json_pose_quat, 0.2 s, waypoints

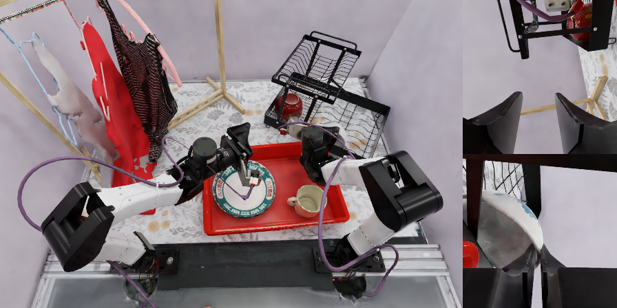R 393 -307 134, 86 -45 -24, 19 -16 97, 6. L 318 -9 232, 59 -79 -15, -4 16 -99, 39. Camera -128 22 850, 52 2 -86, 0 -100 -3
{"right": {"position": [0.393, -0.307, 0.134], "rotation": [0.519, 0.684, 0.392, 0.332], "gripper": 0.006}, "left": {"position": [0.318, -0.009, 0.232], "rotation": [0.225, -0.214, 0.728, -0.611], "gripper": 0.039}}

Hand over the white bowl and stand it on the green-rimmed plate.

{"right": {"position": [0.404, -0.313, 0.175], "rotation": [0.507, 0.682, 0.405, 0.337], "gripper": 0.000}, "left": {"rotation": [0.225, -0.214, 0.728, -0.612], "gripper": 0.040}}
